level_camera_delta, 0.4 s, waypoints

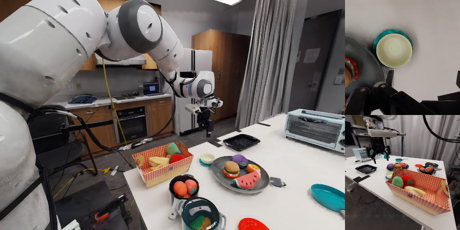R 171 334 742, 0 100 1, -26 0 97, 84. Camera 486, -1 28 96, 100 3 0

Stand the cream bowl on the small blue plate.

R501502501500500500499
